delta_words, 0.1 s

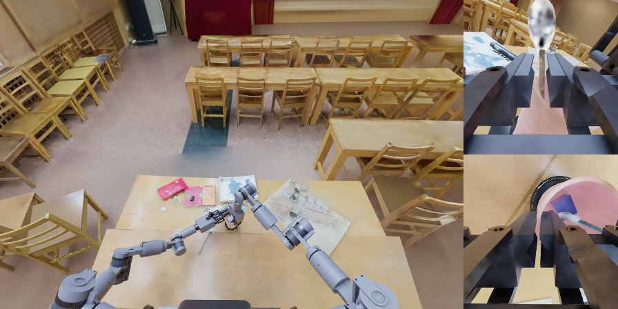R -1 1250 580, -6 99 8, -59 -10 80, 3. L -48 1228 641, 85 8 52, 50 -42 -76, 12. Camera 1370, -1 73 68, 100 2 0

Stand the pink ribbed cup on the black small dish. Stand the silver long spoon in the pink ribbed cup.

R right 2 down 2 near 1 tipaway 0 close 3 L left 2 down 1 away 3 open 15
